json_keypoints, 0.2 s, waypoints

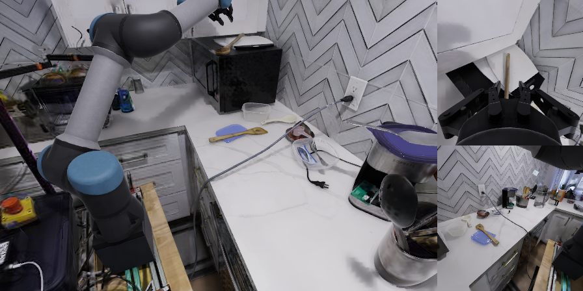R 613 688 469, 64 31 -70, 67 -67 31, 45. Camera 171 -489 589, 25 77 -58, 95 -33 -2
{"arm": {"points": [536.6, 651.0, 553.9, 591.5, 710.3, 459.4, 635.1, 666.4, 479.6]}}

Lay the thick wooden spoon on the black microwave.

{"arm": {"points": [535.2, 651.3, 554.8, 590.6, 710.4, 460.5, 633.7, 666.3, 480.6]}}
